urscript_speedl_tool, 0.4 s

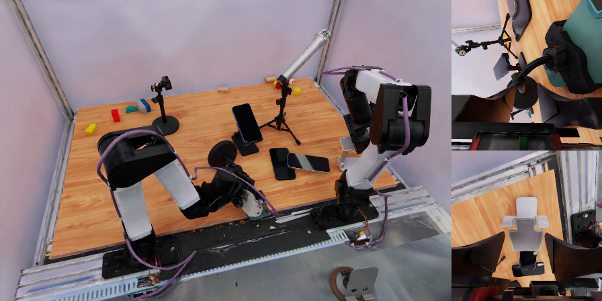R 435 662 711, 51 86 -3, -6 0 -100, 85. L 36 718 610, 56 41 72, -25 91 -32, 46. Camera 779, 0 70 71, 100 0 0

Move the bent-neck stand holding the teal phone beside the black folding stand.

speedl(in_tool([0.001, 0.000, -0.001, 0.00, 0.00, 0.00]), a=5) # right
rq_move(0) # right
speedl(in_tool([0.003, -0.001, 0.003, 0.01, -0.01, -0.01]), a=5) # left
rq_move(119) # left
